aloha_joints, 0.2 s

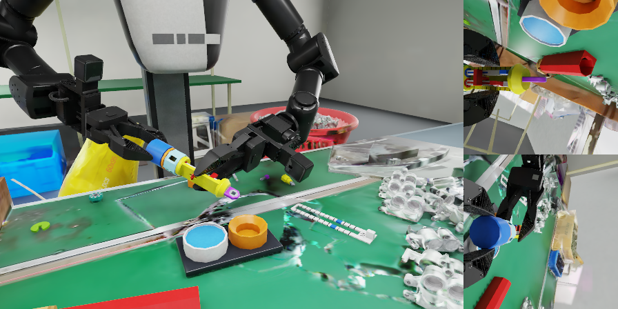R joints 50 -37 5 -127 -17 -6 12, 283 -133 176, 74 59 -32, 61 -79 -4, 46. L joints -21 37 -60 -85 139 27 -7, 368 -76 139, 34 -93 -16, 40 -1 92, 33. Camera 835 -222 366, -85 39 -34, 42 91 -2
[-0.360, 0.639, -1.040, -1.488, 2.424, 0.475, -0.130, 0.35, 0.872, -0.649, 0.085, -2.214, -0.291, -0.100, 0.218, 0.50]

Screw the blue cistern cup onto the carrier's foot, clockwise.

[-0.361, 0.636, -1.042, -1.485, 2.423, 0.481, -0.133, 0.18, 0.881, -0.564, 0.035, -2.255, -0.679, 0.073, 0.274, 0.32]
